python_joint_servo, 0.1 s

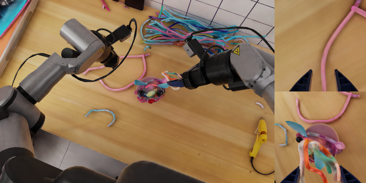R joints -90 -38 98 -57 34 -56 53, 430 9 179, -13 59 -80, 75 -47 -46, 49. L joints -35 41 -24 -79 -132 -73 -81, 470 253 70, 27 -14 -95, -48 -88 0, 29. Camera 122 25 1164, 23 9 -97, 36 -93 0
right.servo_j([-1.569, -0.658, 1.706, -0.993, 0.602, -0.973, 0.923])
right.gripper.move(0.049)
left.servo_j([-0.615, 0.719, -0.422, -1.378, -2.302, -1.279, -1.417])
left.gripper.move(0.029)

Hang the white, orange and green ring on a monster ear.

right.servo_j([-1.557, -0.604, 1.699, -0.913, 0.595, -0.996, 0.906])
right.gripper.move(0.006)
left.gripper.move(0.030)
